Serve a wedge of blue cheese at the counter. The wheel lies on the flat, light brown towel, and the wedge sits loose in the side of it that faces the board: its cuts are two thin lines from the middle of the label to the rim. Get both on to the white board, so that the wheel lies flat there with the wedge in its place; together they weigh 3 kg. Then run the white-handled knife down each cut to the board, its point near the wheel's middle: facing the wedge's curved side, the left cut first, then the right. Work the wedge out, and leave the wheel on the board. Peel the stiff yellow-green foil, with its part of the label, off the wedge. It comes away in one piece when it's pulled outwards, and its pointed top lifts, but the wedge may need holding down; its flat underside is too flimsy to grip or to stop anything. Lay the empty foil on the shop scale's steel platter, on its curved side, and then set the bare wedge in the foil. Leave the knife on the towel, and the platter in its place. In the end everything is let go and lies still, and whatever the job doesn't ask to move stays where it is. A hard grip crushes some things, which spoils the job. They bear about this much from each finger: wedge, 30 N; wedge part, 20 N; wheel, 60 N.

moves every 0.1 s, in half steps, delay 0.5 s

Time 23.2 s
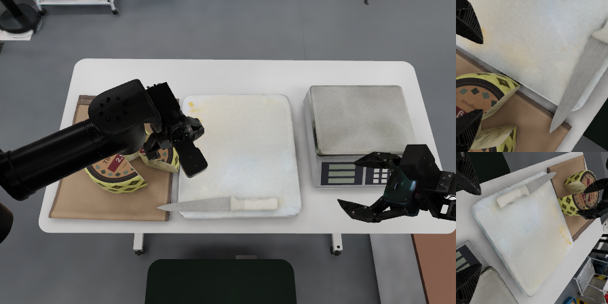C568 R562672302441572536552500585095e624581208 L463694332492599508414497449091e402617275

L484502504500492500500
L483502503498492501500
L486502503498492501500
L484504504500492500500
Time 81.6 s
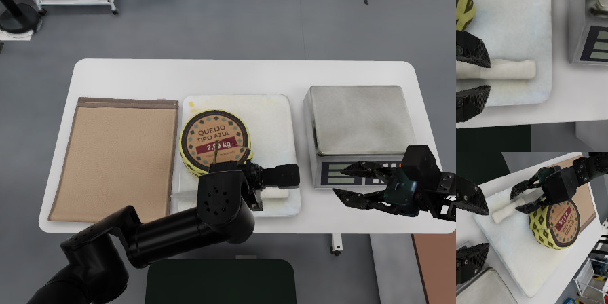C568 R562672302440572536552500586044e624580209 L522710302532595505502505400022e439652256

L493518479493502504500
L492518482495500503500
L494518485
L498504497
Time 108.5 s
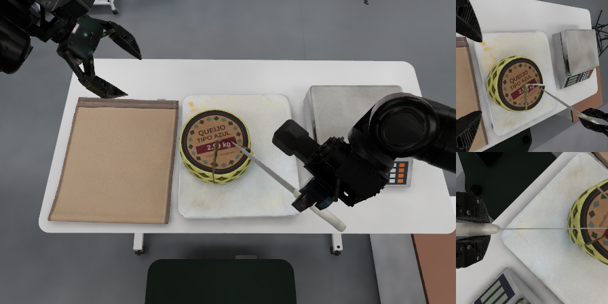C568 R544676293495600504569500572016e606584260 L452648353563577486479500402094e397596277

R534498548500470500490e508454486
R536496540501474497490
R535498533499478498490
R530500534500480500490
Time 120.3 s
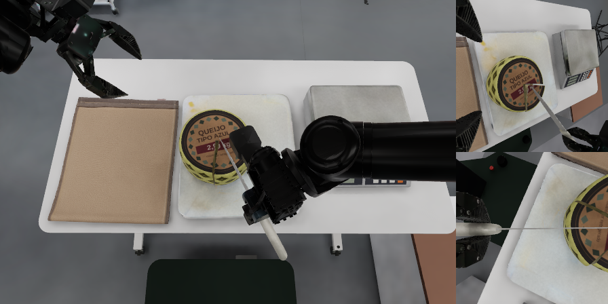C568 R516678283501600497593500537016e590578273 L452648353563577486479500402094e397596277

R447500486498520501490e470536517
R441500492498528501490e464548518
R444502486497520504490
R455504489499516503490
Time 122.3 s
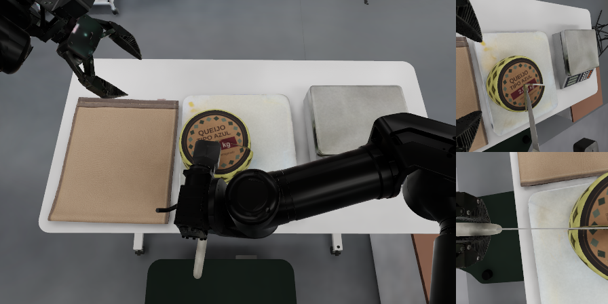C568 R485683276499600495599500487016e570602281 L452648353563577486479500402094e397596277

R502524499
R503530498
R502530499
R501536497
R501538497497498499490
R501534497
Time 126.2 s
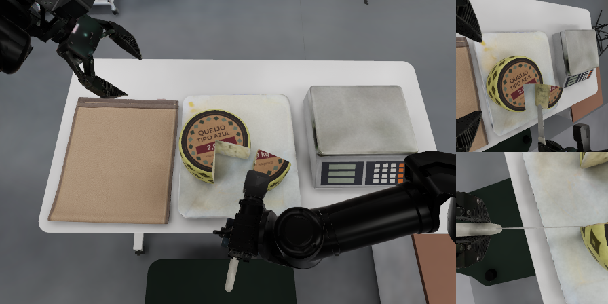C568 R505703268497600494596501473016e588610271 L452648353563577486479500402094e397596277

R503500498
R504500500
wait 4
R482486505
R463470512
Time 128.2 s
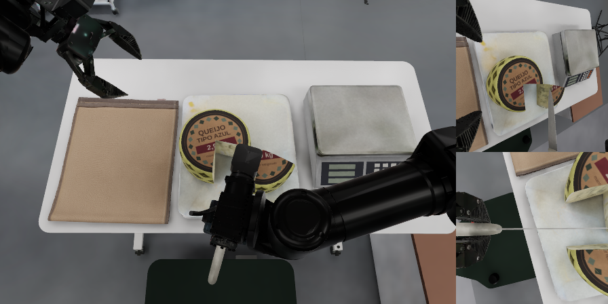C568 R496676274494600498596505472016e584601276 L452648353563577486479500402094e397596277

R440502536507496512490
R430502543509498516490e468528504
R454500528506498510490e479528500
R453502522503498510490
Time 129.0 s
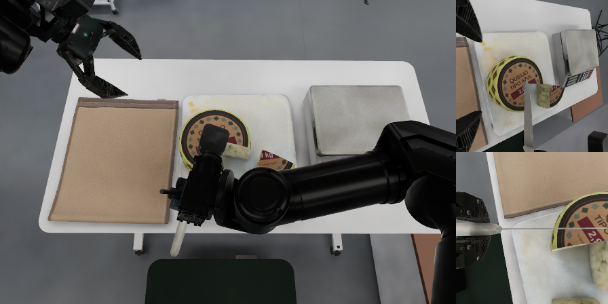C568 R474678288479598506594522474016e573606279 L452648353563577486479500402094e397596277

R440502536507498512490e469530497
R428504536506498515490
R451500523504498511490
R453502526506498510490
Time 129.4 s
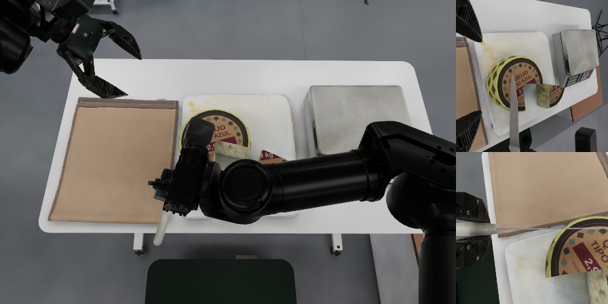C568 R464679294472596509592529476016e568610280 L452648353563577486479500402094e397596277

R443506537508498514490
R436510538508498514490e461524496
R446530535507498512490e467532491
R453544531505498513490
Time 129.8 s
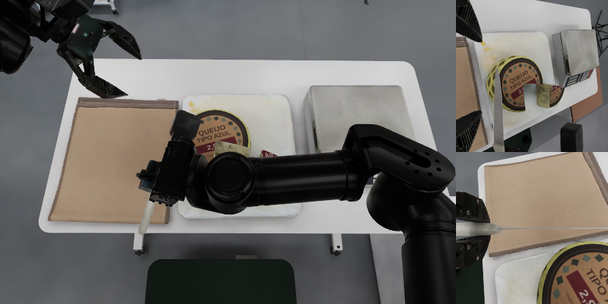C568 R454680300465593512590537478016e562614280 L452648353563577486479500402094e397596277

R466546526503498510490
R477552520505498509490
R479560521505498509490
R484572516502500508490
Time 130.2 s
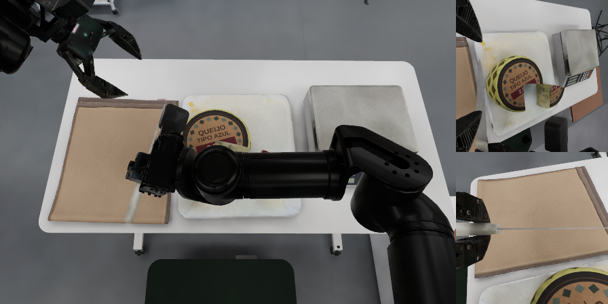C568 R444683307458589516587545481016e557616280 L452648353563577486479500402094e397596277

R488544511e487532484
R490540506502498503490e486530483
R483540510502498508490
R487544510501498506490
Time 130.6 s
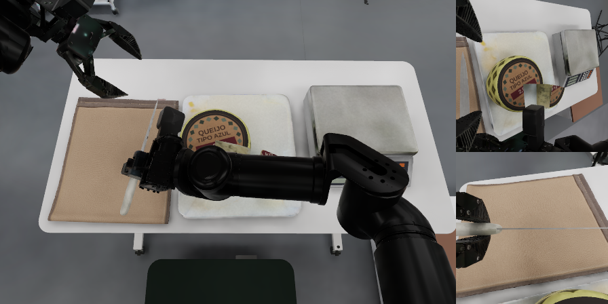C568 R438693313451585519584552483016e552621278 L452648353563577486479500402094e397596277

R490536506502498503490
R489524504
R488518500
R490516499
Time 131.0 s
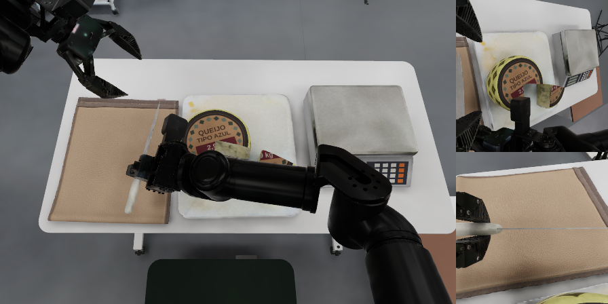C568 R437703316448583520582555484016e550627275 L452648353563577486479500402094e397596277

R492514498e494516490
R492512498e496516489
R491510496
R489508497
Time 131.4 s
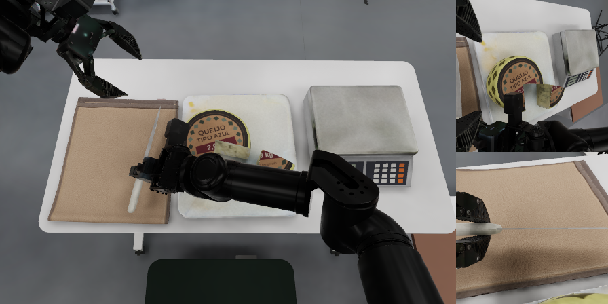C568 R436711318447582521581556485016e547629274 L452648353563577486479500402094e397596277

R490506499
R491502496
R492498498
R490496499
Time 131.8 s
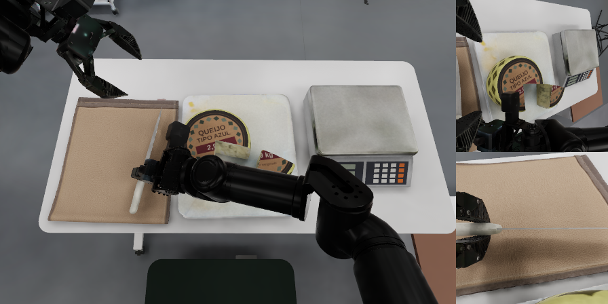C568 R436715318447582520581556485016e545632272 L452648353563577486479500402094e397596277

R489494497
R489494497
R491494496
R494496497
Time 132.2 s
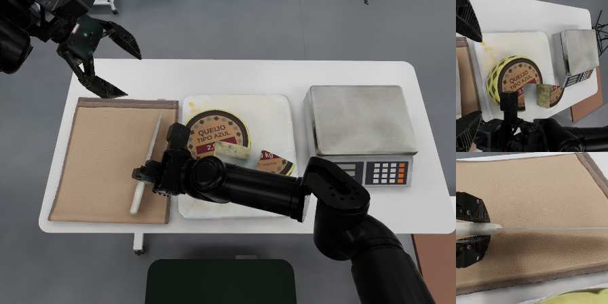C568 R436716318447582520581556484016e545632272 L452648353563577486479500402094e397596277

R496498500
R498498501
hold
hold
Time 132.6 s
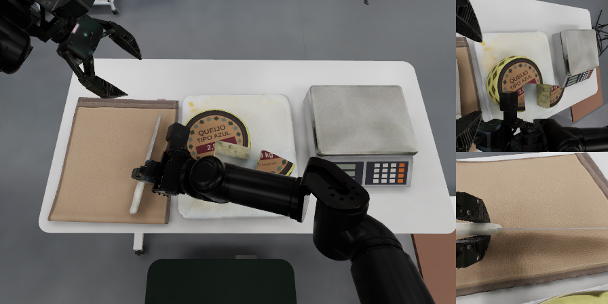C568 R436716318447582521581556485016e544632272 L452648353563577486479500402094e397596277

hold
hold
R500498500501500502524
R500496500501500502524
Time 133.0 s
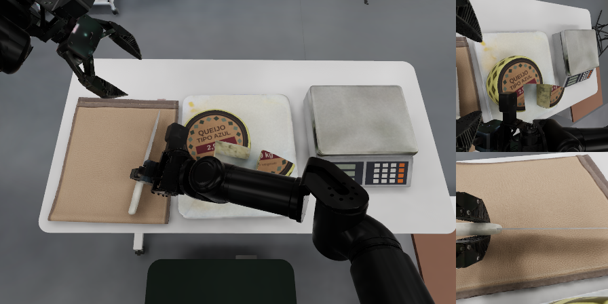C568 R435716318446582520581557485016e544632272 L452648353563577486479500402094e397596277

R501494502500502500520
R502492499500502500508
R511472496
R521454493
R530436492
R535428485
R545418477e571496495
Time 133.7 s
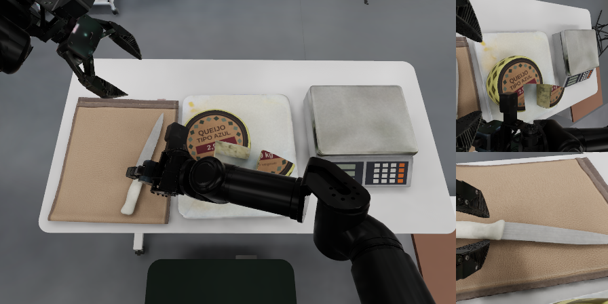C568 R435714318446581521580558485037e546632272 L452648353563577486479500402094e397596277

R550412467e574498489
R553412464501498502500
R556414462 Le498488501
R564430471504490500500 Le498486501
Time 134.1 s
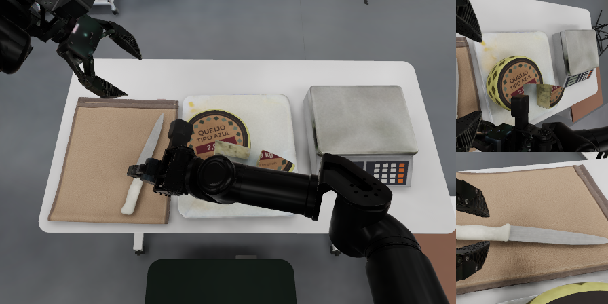C568 R440705316446582521581557485038e553631273 L452648353563577486479500402094e397596277

R571444479509484500500 L496502500
R580466492511478496500e575472479
R582478495511474496500e571472476
R586488502514472497500
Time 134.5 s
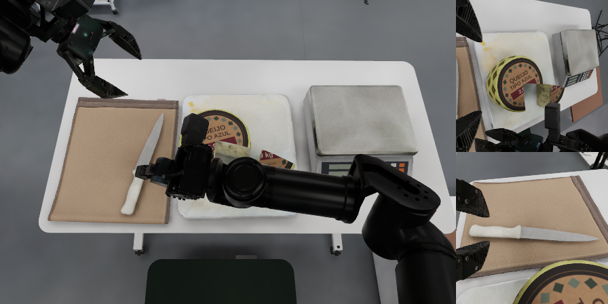C568 R450688309446582521581557486038e568628271 L452648353563576486479500402094e397596277

R591494502516468496500
R592496504518468495500
R593496507517470493500
R592496506515470494500
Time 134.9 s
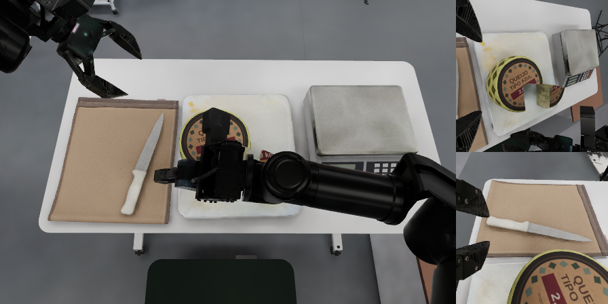C568 R465678305444581518583556501038e583622268 L452648353563577486479500402094e397595277

R592496506516468496500
R592496506515470494500e536478471
R592494506515470494500e532482471
R587492504516470496500
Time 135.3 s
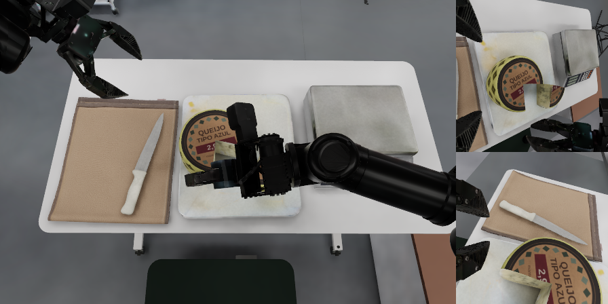C568 R482677304442580514580553527038e596614264 L452648353563577486479500402094e397594277

R592494504516470496500
R588490501516468496500 L537514480500496500488
R590492500515468494500 L575526458499492498488
R586492498516468496500 L594534438499494498478
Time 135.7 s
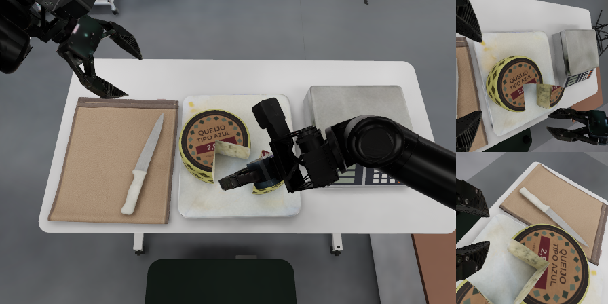C568 R500676304442581508572546552038e604608258 L452648353563577486479500402094e396594277

R588492497516470496500 L594538438499494498483
R587494495514468497505 L591538438497492499477
R586496493513468495505 L591538438497492499484
R586498493515468494500 L592538439499494498478
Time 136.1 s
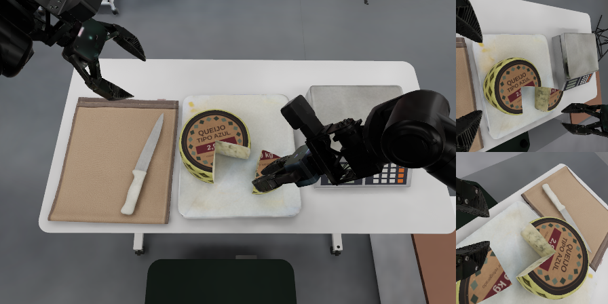C568 R519675304443582504558537573038e610603252 L457649352564576489483501402091e394595275

R586498493516468496500 L591536442498492497484
R588500494514470497500 L595536440496492497478
R591500495513470495500 L592536439499494498484
R592500497513470495500 L595534440499494498477
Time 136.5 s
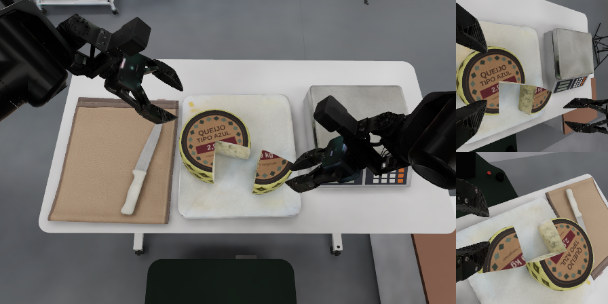C568 R537673305445584500539526588040e617598242 L476656341566575494490501400067e390596272

R590500498513470495500 L593536441496492497484
R579502497511476496500 L595534440498492497477
R564500496510480497500 L592536439499492498484e546556513
R546502497506486499500 L591540442497494499478e556560514
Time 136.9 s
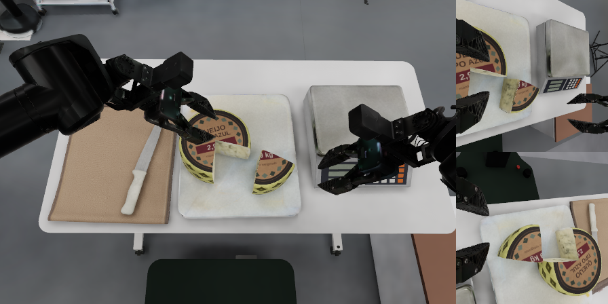C568 R554672304448585497516513598042e621595232 L494663331567574499498501400043e392600273

R534502499503490498500 L592542444497494499484
R521504497502494499500 L566552466497496506492
R512502498 L544556485496500514500
R508502498 L524548502498498513500
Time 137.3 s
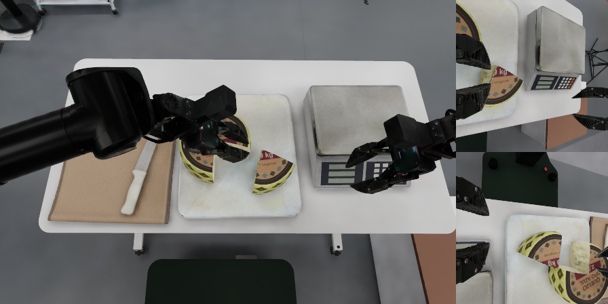C568 R570671304452587495495503600042e623594226 L513670321568573505505501400019e399606276

R503502498 L518536499498500508500
L508524502498500505500
L504518500
L501510502
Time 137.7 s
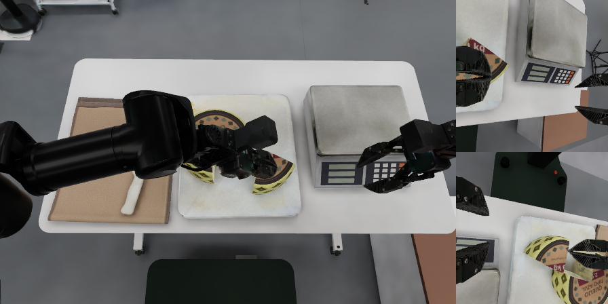C568 R576671304453588495489500599042e623594225 L528679312566575506509500400000e410615279

L500506500
hold
hold
hold
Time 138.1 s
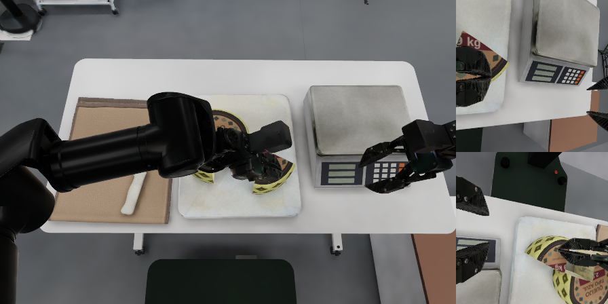C568 R577671304453588495489500599042e623594225 L532685312562578505509500400000e417617281

hold
L498514501
L498522501501502502500
L498524497
L501514497
L499512498
L500512500500502500500
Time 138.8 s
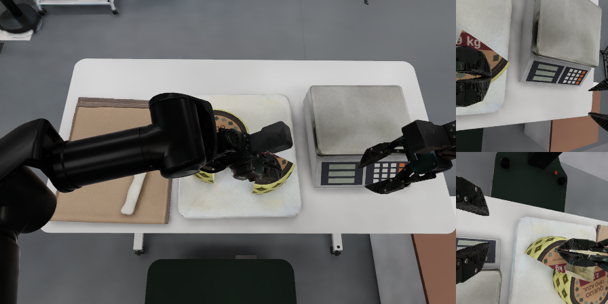C568 R577671303453588494489500599042e623594225 L532686312562578505509500400000e418617281

L500516500
L497520499498502501500
L495522498
L490520499
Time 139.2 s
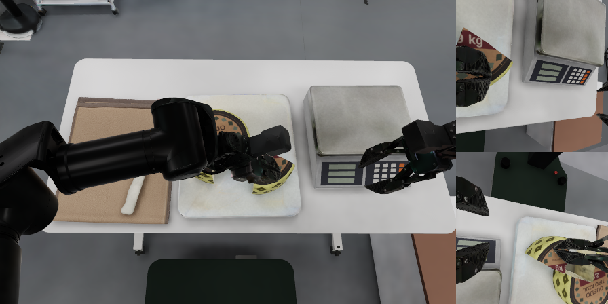C568 R577671303453588494489500599042e623594225 L532690312561579505508500400000e418618281

L489520497
L489520497
L489520497
L489520497
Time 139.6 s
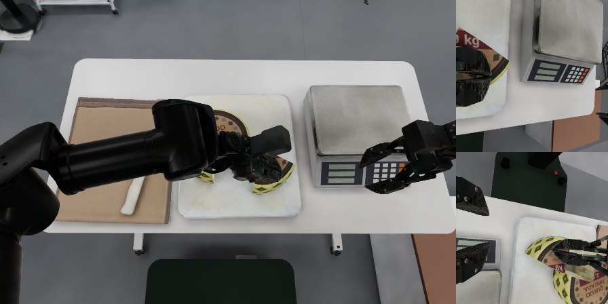C568 R577671303453588494489500599042e623594225 L533690313563578504506500400000e419618281

L489520497
L488518495
L488518495
L489520497
L489520497
L488518495
L488518495
L488520495
L491518491
L494514485
L495514480
L500512475
L501512472
L501512469
L501512469
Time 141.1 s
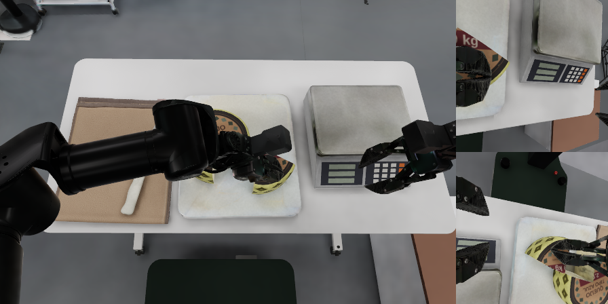C568 R577671303453588494489500599042e623594225 L533690313563578505506501400000e419619281

L502512471
L503512469
L504512470
L506512469
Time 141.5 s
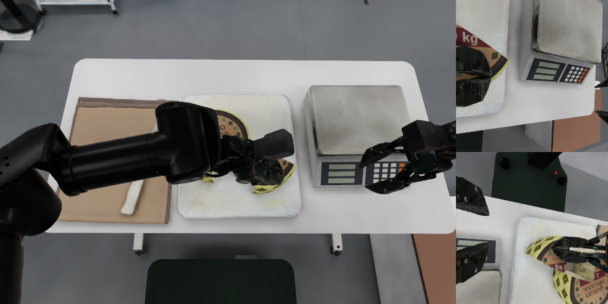C568 R577671303453588494489500599042e623594225 L534690311562578506507501400000e419619281

L507512464
L506514465
L510508469
L515506469
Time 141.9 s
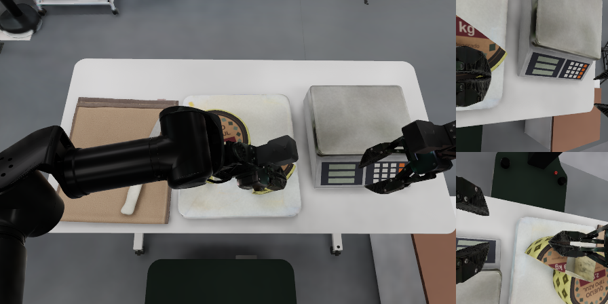C568 R577671303453588494489500599042e623594225 L536690308562578505507501400000e420620281

L515506469
L518508462
L521510456
L526516449
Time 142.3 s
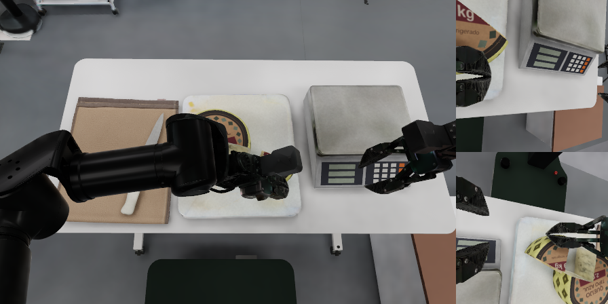C568 R577671303453588494489500599042e623594225 L537693302561579504507500400000e421622280

L525522447
L524534448
L521542447
L520546457
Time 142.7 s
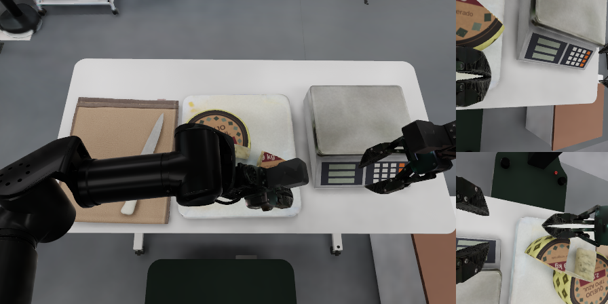C568 R577671303453588494489500599042e623594225 L540694296561579505507500400000e424625279

L515546466
L511536471
L511524471
L485490481
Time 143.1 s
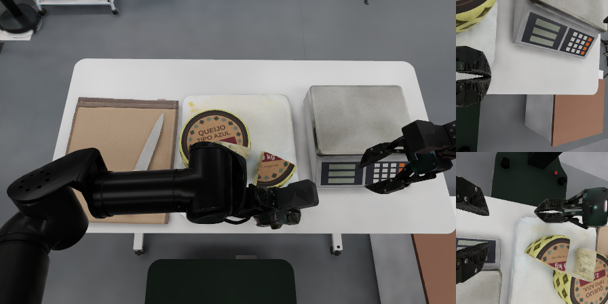C568 R577671303453588494489500599042e623594225 L545699287561579504507500400000e427630277

L458464487
L444450494e441496492
L469466499e466502492
L467476511502498495500
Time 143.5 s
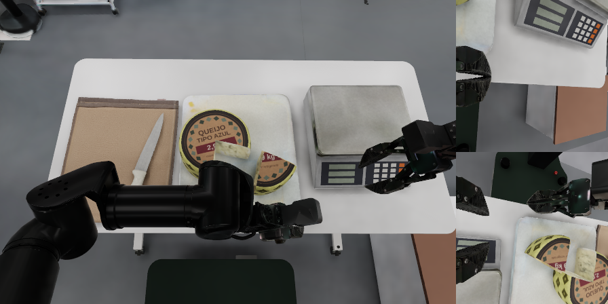C568 R577671303453588494489500599042e623594225 L548707281561579504506500400000e429635274

L451476523
L439472534503496496500
L445466540503496494500
L443470541502496495500
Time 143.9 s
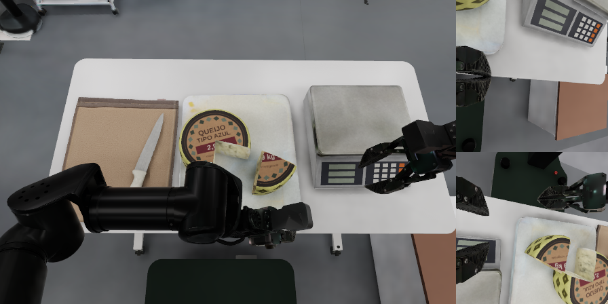C568 R577671303453588494489500599042e623594225 L541701278561579504507500400000e423634273

L442470544502494495500
L465478528503496496500
L463480528503496496500
L455474530502498495500
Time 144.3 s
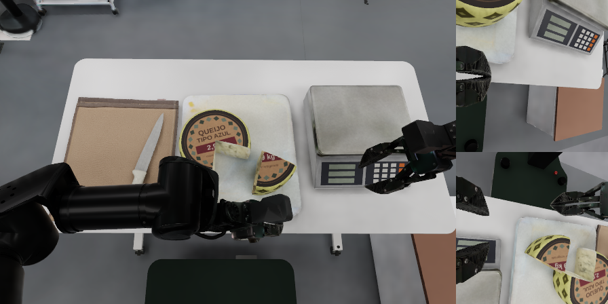C568 R577671303453588494489500599042e623594225 L531697282563577505508500400000e412632271

L439474546502494495500
L464480529
R482506489506492494500 L463480528503496496500
R463510479510488490500 L456474532
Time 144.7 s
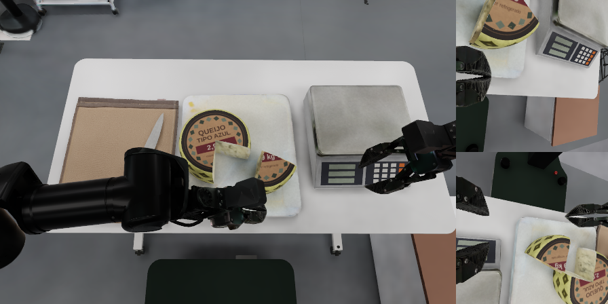C568 R577671303453588494489500599042e623594225 L521693289565575507511500401000e401627269

R449512471511486487500 L439472546503494496500
R467506482507490492500 L463478532503496496500e471492477
R467506482506490494500 L461482529503496496500e473494476
R463510479510488490500 L456478527500496496500
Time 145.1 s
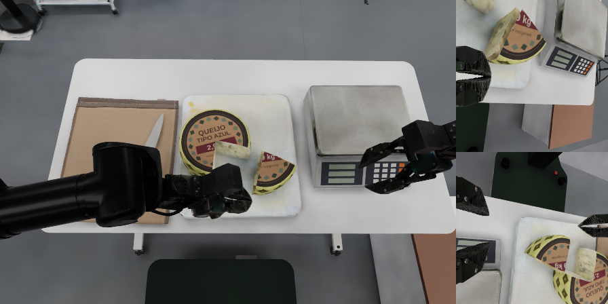C568 R577672303454588495488499599042e623594224 L512689295568573509513499401000e392622265

R449512471512484489500 L440476540503494496500
R466506480508490493500 L462482530
R467506482506490494500 L460482531501496497500
R465510483510490490500 L456476532500496496500
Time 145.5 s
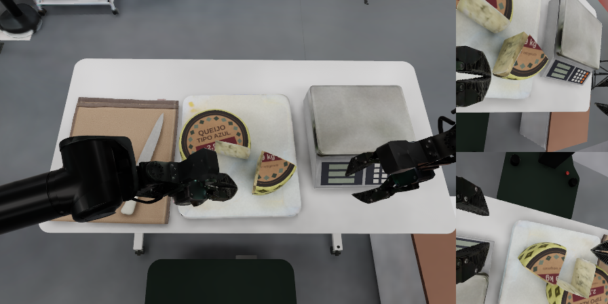C568 R569673299460592497480494598042e624593222 L503684301569571511516500401000e385619260

R457510476509488491500 L446478542503494496500
R462508478508490493500 L459482532503496496500
R468506484508490493500 L477490520
R471506484506490494500 L493494508
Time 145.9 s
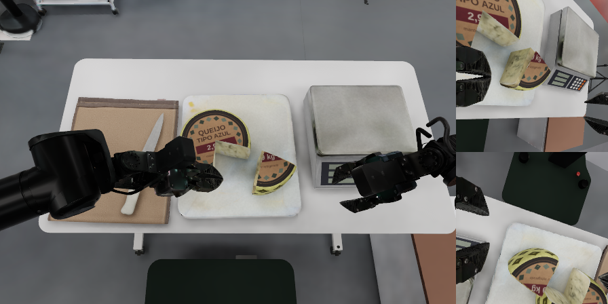C568 R562675295467594500472489595042e624593221 L494681306571569512518500402000e379615255

R472506486504492495500 L499496503
R478506489504494495500 L499496503
R479504491504494495500 L499496503
R482502492503496498500 L499496503
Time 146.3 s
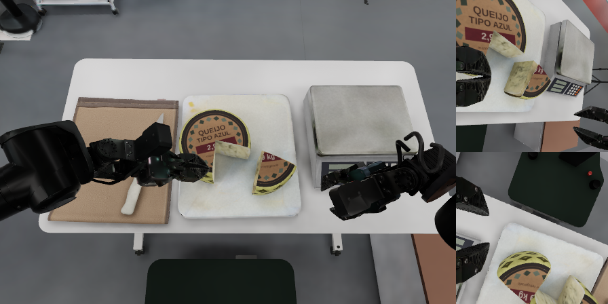C568 R556677291473596505465486592042e624593222 L486677312573567514520499402000e375612252

R483502491503496498500
R485504494503496496500
R484502493503496498500
R489500497
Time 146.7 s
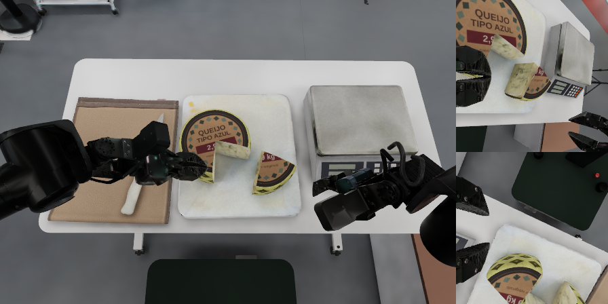C568 R552678289477597507460484590042e623594224 L486677312573567515520499402000e375612251

R496500497
R498500501
hold
hold
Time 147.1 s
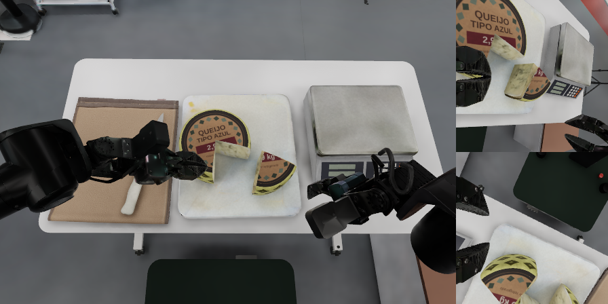C568 R549679288478597508457483589042e623595225 L486677313573567515520500402000e375612251

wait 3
R527494503 L546502497499504503500
R556488506 L593504494499508507500
R568486510 L619500488499512507500
R558488509 L614502491499512507500
R541490507 L614504491497512506500
R530492504 L612504492498510508500
